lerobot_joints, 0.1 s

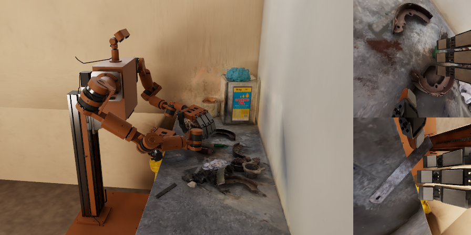R joints 146 -96 -137 -36 -59 -120 63, 226 -57 5, 17 11 -98, 16 -98 -8, 22, tips -136 -55 128, -133 -94 127, -96 -108 120, -74 -133 107. L joints -93 -50 -54 108 -149 -11 -51, 435 182 64, -1 13 -99, 100 -4 -2, 84, tips -132 51 136, -176 145 125, -153 174 124, -126 199 112. Camera 511 -1715 871, -9 93 -34, 99 10 0
{"right_j1.pos": 146.4, "right_j2.pos": -95.6, "right_j3.pos": -137.0, "right_j4.pos": -36.3, "right_j5.pos": -58.9, "right_j6.pos": -119.6, "right_j7.pos": 63.0, "right_grip.pos": 19, "right_thumb_x.pos": -135.8, "right_thumb_y.pos": -55.1, "right_thumb_z.pos": 128.5, "right_index_x.pos": -132.9, "right_index_y.pos": -93.8, "right_index_z.pos": 126.8, "right_middle_x.pos": -96.0, "right_middle_y.pos": -108.2, "right_middle_z.pos": 119.8, "right_ring_x.pos": -74.0, "right_ring_y.pos": -132.6, "right_ring_z.pos": 106.7, "left_j1.pos": -92.7, "left_j2.pos": -50.3, "left_j3.pos": -53.5, "left_j4.pos": 108.1, "left_j5.pos": -149.4, "left_j6.pos": -10.6, "left_j7.pos": -50.7, "left_grip.pos": 70, "left_thumb_x.pos": -131.9, "left_thumb_y.pos": 50.6, "left_thumb_z.pos": 135.9, "left_index_x.pos": -176.3, "left_index_y.pos": 144.8, "left_index_z.pos": 124.8, "left_middle_x.pos": -152.5, "left_middle_y.pos": 174.4, "left_middle_z.pos": 123.7, "left_ring_x.pos": -125.7, "left_ring_y.pos": 198.8, "left_ring_z.pos": 111.7}

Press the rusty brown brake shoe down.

{"right_j1.pos": 146.5, "right_j2.pos": -95.7, "right_j3.pos": -137.1, "right_j4.pos": -36.1, "right_j5.pos": -58.9, "right_j6.pos": -119.6, "right_j7.pos": 62.9, "right_grip.pos": 17, "right_thumb_x.pos": -135.8, "right_thumb_y.pos": -55.1, "right_thumb_z.pos": 128.5, "right_index_x.pos": -132.9, "right_index_y.pos": -93.8, "right_index_z.pos": 126.8, "right_middle_x.pos": -95.0, "right_middle_y.pos": -107.3, "right_middle_z.pos": 119.4, "right_ring_x.pos": -73.0, "right_ring_y.pos": -131.6, "right_ring_z.pos": 106.3, "left_j1.pos": -93.8, "left_j2.pos": -46.7, "left_j3.pos": -53.1, "left_j4.pos": 108.4, "left_j5.pos": -150.8, "left_j6.pos": -12.2, "left_j7.pos": -52.6, "left_grip.pos": 68, "left_thumb_x.pos": -131.9, "left_thumb_y.pos": 50.6, "left_thumb_z.pos": 135.9, "left_index_x.pos": -175.1, "left_index_y.pos": 143.8, "left_index_z.pos": 125.5, "left_middle_x.pos": -151.3, "left_middle_y.pos": 173.3, "left_middle_z.pos": 124.4, "left_ring_x.pos": -124.3, "left_ring_y.pos": 197.6, "left_ring_z.pos": 112.5}
